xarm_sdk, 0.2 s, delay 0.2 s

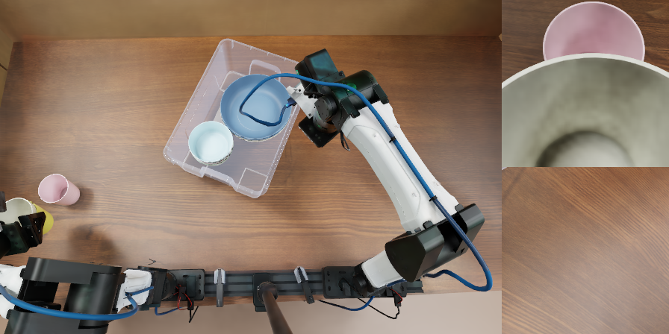R 334 -137 217, 25 -11 -96, 58 -78 24, 40. L 147 527 181, 63 5 -78, 15 -99 6, 77. Camera 28 29 898, 30 0 -95, -2 -100 0
right.set_servo_cartesian([334.2, -137.4, 217.1, 166.0, -7.6, 38.8])
right.set_gripper_position(349)
left.set_servo_cartesian([146.6, 526.9, 180.6, 175.8, -38.9, 11.4])
left.set_gripper_position(668)

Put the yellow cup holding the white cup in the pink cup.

right.set_servo_cartesian([324.6, -170.6, 208.3, 169.6, -8.4, 30.3])
right.set_gripper_position(350)
left.set_servo_cartesian([152.8, 525.4, 187.1, 178.9, -41.4, 5.9])
left.set_gripper_position(542)
